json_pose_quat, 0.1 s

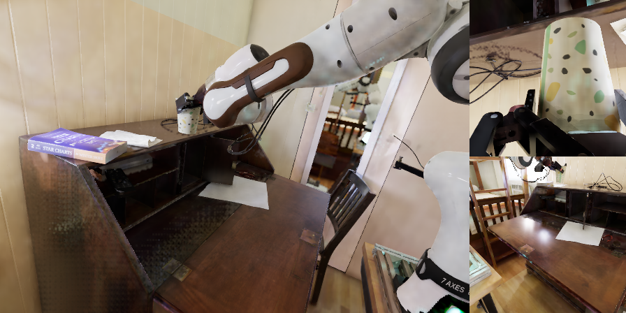R 788 -75 363, 75 -35 -57, 43 90 0, 81. Camera 353 589 505, 32 -89 -33, -90 -39 17
{"arm": {"position": [0.788, -0.075, 0.363], "rotation": [0.454, 0.194, 0.864, -0.100], "gripper": 0.081}}

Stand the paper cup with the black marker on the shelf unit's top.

{"arm": {"position": [0.832, -0.078, 0.358], "rotation": [0.453, 0.175, 0.870, -0.093]}}
